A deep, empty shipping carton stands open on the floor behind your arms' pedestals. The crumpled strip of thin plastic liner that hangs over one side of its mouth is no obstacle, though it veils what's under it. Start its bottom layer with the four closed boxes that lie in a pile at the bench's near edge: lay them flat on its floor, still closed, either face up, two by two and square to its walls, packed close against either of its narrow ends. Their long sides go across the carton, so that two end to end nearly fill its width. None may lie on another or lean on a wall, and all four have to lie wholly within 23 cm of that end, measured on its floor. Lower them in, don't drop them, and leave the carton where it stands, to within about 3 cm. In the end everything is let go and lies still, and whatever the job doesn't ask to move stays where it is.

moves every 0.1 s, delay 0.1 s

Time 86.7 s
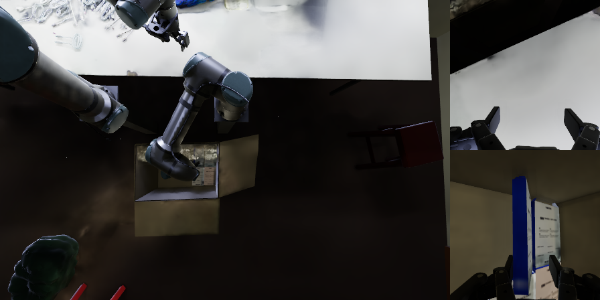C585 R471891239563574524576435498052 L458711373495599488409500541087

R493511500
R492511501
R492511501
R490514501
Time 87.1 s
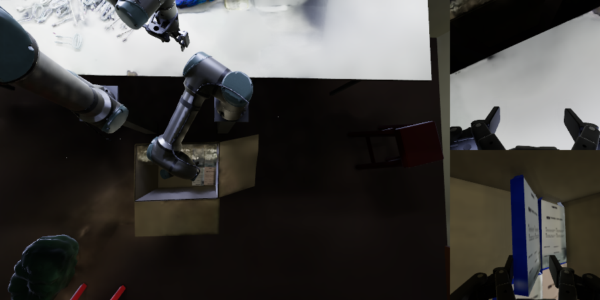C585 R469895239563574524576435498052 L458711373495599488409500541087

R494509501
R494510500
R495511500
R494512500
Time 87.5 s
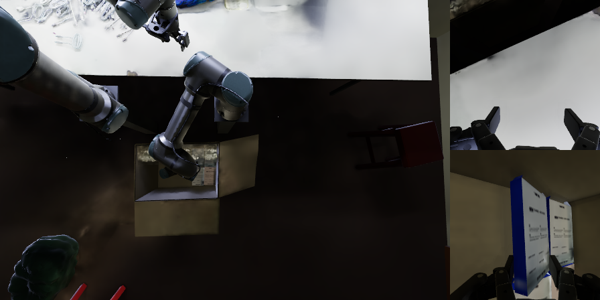C585 R466899239563574524576435498052 L458711373495599488409500541087

R491506502
R486502501
R485500501
R492501507501499500500
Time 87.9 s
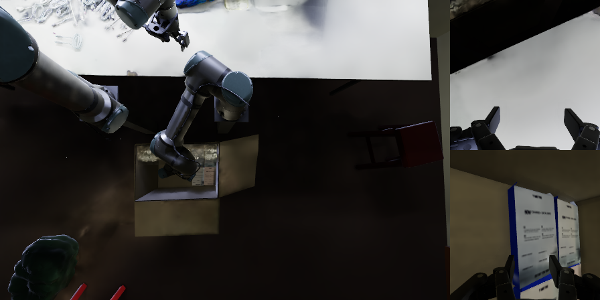C585 R463901239563574524576435498052 L458711373495599488409500541087

R497500513502498500500
R499501517503497500500
R499500517503498500500
R498500515503498500500
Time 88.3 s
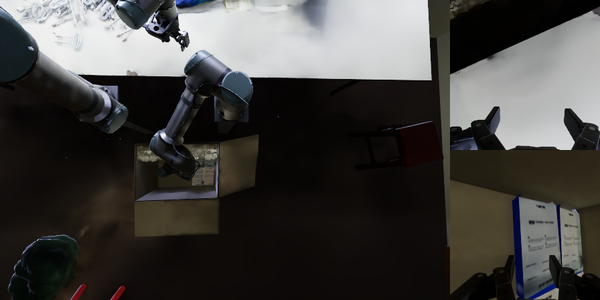C585 R462902243562573528576435498052 L458711373495599488409500541087

R499499516503498500500
R498499515502497500500
R498499514502497500500
R503500507
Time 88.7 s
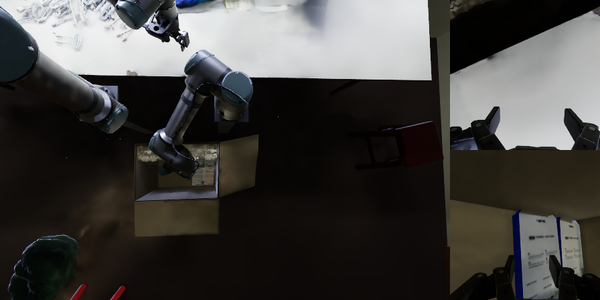C585 R462902250562572532576435498052 L458711373495599488409500541087

R509499501
R513499498
R512498496
R508499497
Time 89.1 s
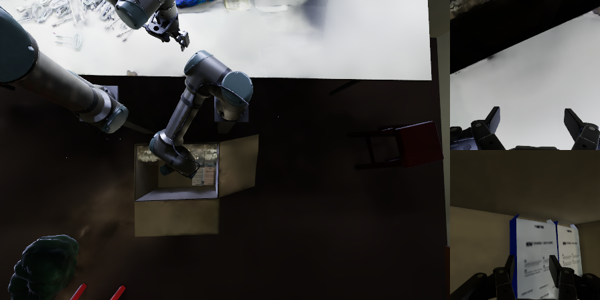C585 R465902251561571534576435499052 L458711373495599488409500541087

R504499497
R502499498
R497496498
R493493498
R493488498
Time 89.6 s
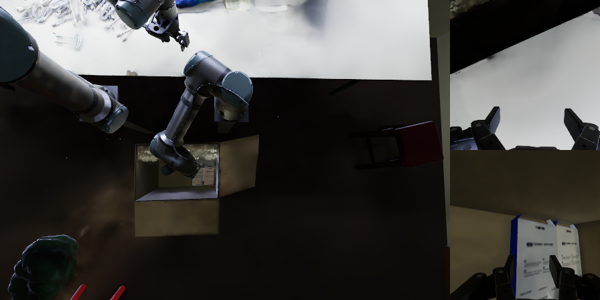C585 R466901251561572534576436499052 L458711373495599488409500541087

R494485499
R495483498
R495482498
R495483498
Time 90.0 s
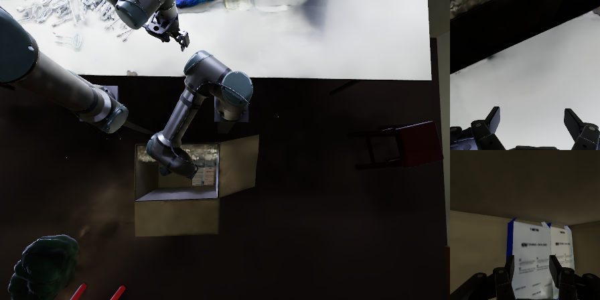C585 R465896251561571534576435499052 L458711373495599488409500541087

R496489498
R496496498
R498499498
R498499499
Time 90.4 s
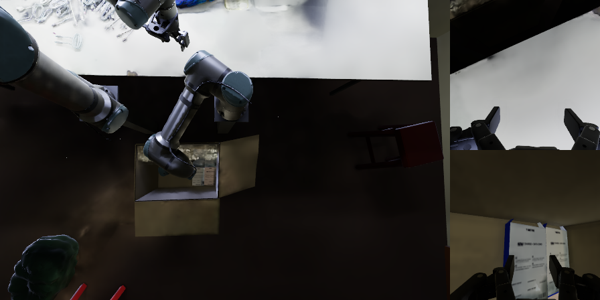C585 R464893251561572534576435499052 L458711373495599488409500541087

hold
R498500498
R498500499
hold
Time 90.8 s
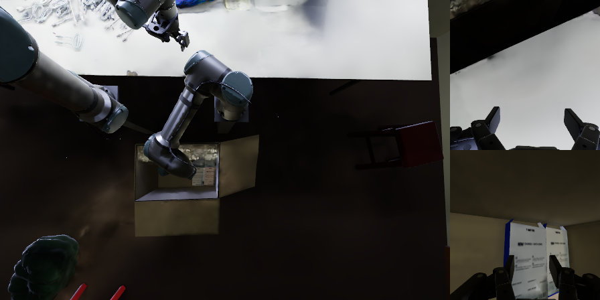C585 R464893251561572534576435499052 L458711373495599488409500541087

hold
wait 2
R498496496499500501500
R490487487497498501500
R479472473494496502500
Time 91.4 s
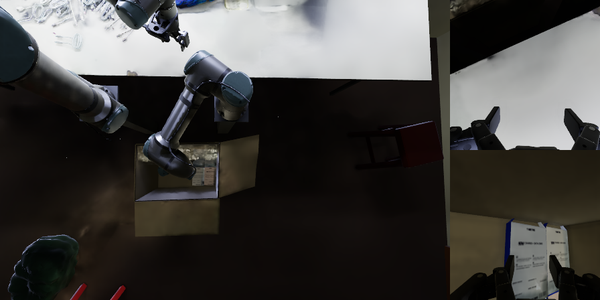C585 R463892250561572533577436499052 L458711373495599488409500541087

R469456460490493503500
R463441451487491505500
R459427444484489506500
R457413442483487507500
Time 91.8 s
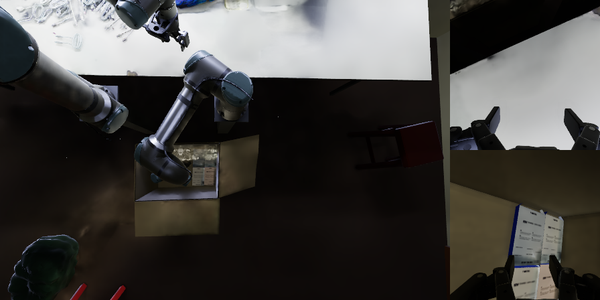C585 R452875236555579528579440514052 L458711373495599488409500541087

R458401443482486507500
R462393447481485508500
R467388452481485509500
R473385460481484510500
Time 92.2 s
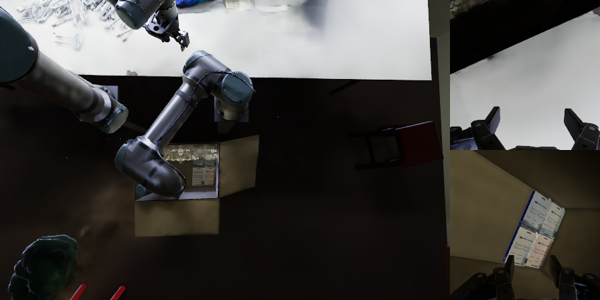C585 R438839215543588517579454541052 L458711373495599488409500541087

R479385469482484510500
R486390478483484510500
R491398486484486510500
R496409492486487510500
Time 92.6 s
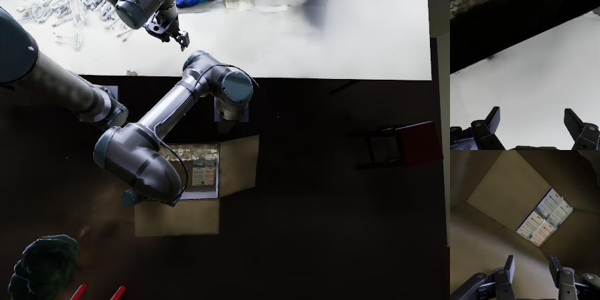C585 R431798205530595504572475564052 L458711373495599488409500541087

R500421498488489509500
R503437501491490507500
R503454502493493505500
R502472501496495503500
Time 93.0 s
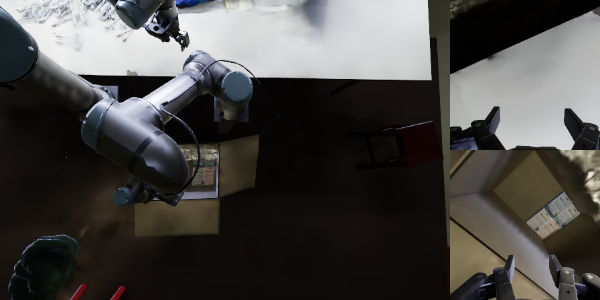C585 R430772204521598494565491575052 L458711373495599488409500541087

R501488500498498502500
R501497499
hold
hold
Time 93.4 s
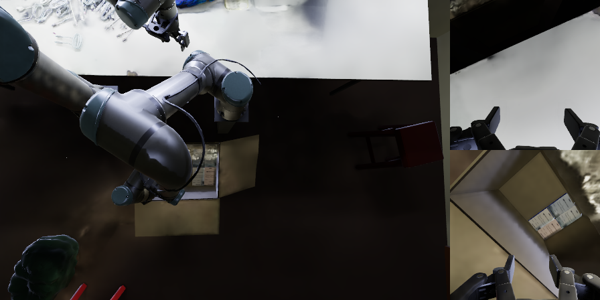C585 R431765205518598491562496578052 L458711373495599488409500541087

hold
hold
hold
hold
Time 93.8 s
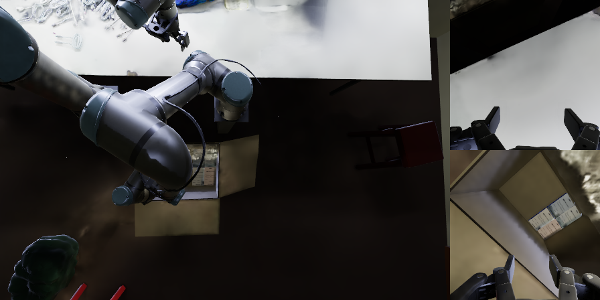C585 R431765204518598491562496578052 L458711373495599488409500541087

hold
hold
hold
hold
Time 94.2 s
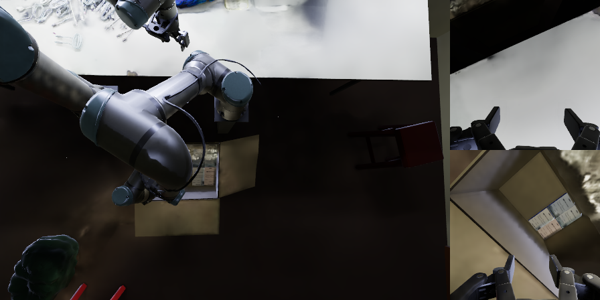C585 R431765204518598491562496578052 L458711373495599488409500541087

hold
hold
hold
hold
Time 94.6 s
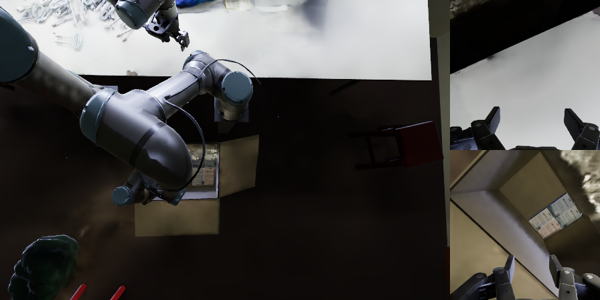C585 R431765204518598491562496578052 L458711373495599488409500541087

done
